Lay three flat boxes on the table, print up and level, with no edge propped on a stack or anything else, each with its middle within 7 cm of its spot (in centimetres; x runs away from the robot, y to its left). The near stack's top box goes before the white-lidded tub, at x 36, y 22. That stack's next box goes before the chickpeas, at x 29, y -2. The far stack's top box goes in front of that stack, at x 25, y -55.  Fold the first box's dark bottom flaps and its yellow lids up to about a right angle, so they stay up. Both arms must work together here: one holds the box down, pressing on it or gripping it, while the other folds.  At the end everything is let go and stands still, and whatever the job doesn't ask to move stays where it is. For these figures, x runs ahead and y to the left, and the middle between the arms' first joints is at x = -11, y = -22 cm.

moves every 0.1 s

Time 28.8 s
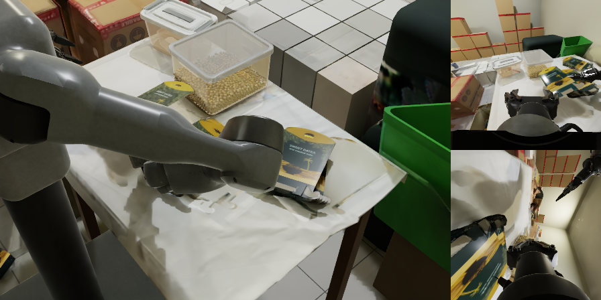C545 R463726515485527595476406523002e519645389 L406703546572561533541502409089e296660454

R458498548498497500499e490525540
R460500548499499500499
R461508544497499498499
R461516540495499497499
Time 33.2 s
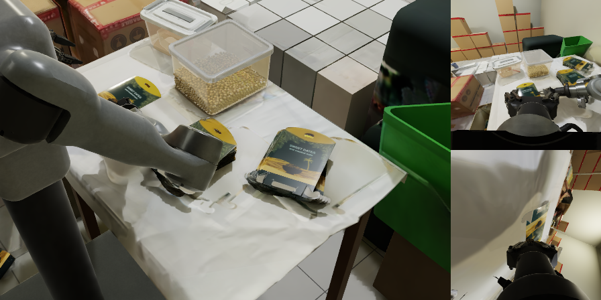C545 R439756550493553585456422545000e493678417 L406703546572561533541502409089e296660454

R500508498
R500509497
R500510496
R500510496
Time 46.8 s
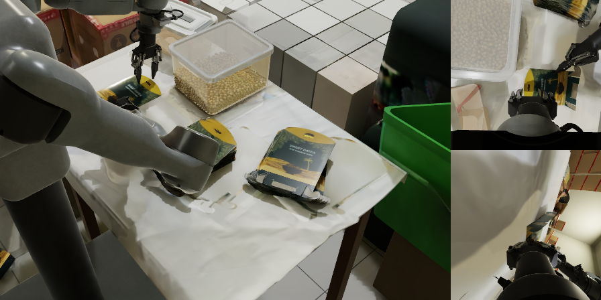C545 R438756552492550586456421542000e491679418 L443752577484598487431479430058e377660549

R501518488495500499500 L500499502
R501518488496500500500
R501519488496500500500
R501519488496500499500
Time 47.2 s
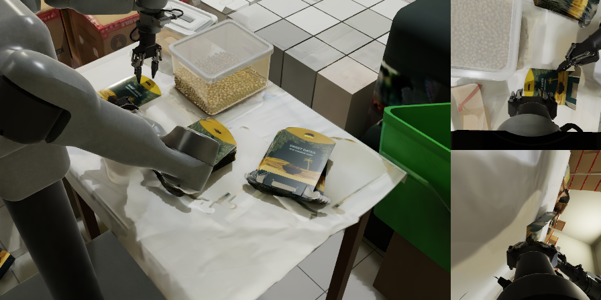C545 R438756552492550586456421542000e491679418 L443751577485598487431480430058e377660549

R501519488495500499500
R501520488495500499500
R501520488495500500500 L502502501
R501519488495500500500 L503503502500501500500
R501519488496500499500 L505503502
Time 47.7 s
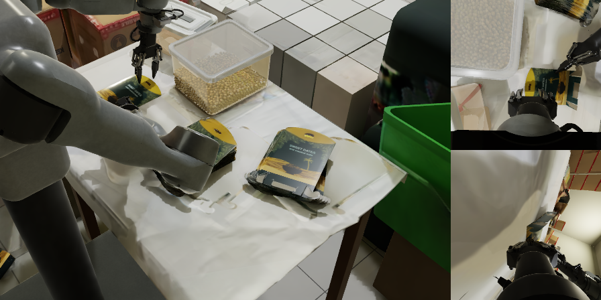C545 R438756552493550586456421542000e491679418 L444752578485598487431480430058e378659549

R501519488496500499500 L504503501e505490505
R501519488495500500500 L503503501501501500500e503488507
R501519488495500500500 L498503503
R501519488495500499500 L498503501
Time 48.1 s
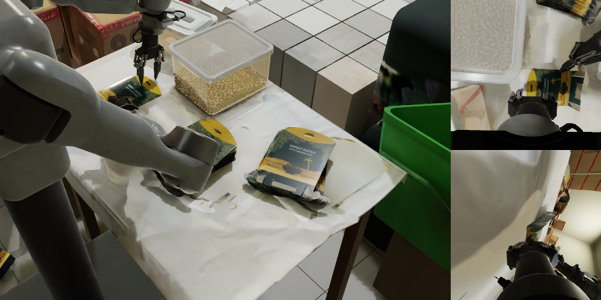C545 R438756552493550587456421542000e491679418 L445753579485598488430481431058e379656550

R501519488495500499500 L499503500
R501519488495500500500 L500503499e502492504
R501518488496499500500 L500504498e503490505
R501518488496499499500 L500500500500500500500
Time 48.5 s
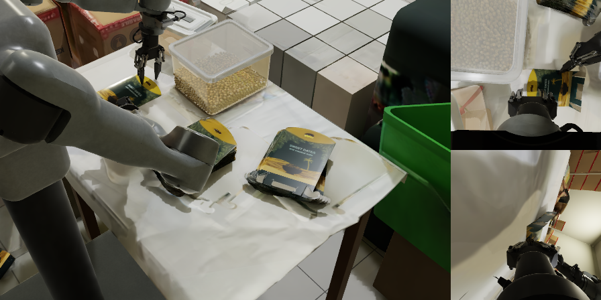C545 R438756552493550587456421542000e491679418 L445754579485598488431481431058e380654551

R501519488495500499500
R501519488495500499500
R501519488495500499500
R501519488495500499500
R501519488495500500500
R501518488496500500500 L496501496
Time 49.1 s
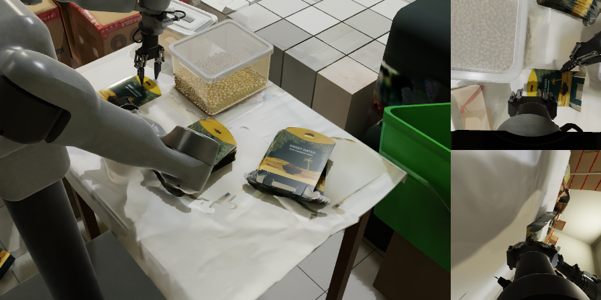C545 R438756552493550586456421542000e491679418 L445754579485598487431481430058e379654552

R501518488496499499500 L491501492
R501518488495499499500 L490500490
R501519488495500499500 L491500489e488492505
R501519488496500500500 L495500492e494490505
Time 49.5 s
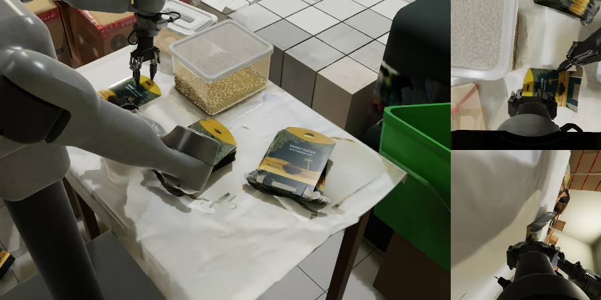C545 R438756552493550586456421542000e491679418 L442754576486598488431482430058e375653553

R501519488496500500500 L496499495
R501520488495500499500 L497498495
R501520488495500499500 L497496495
R501519488495500499500 L497495495e500489505
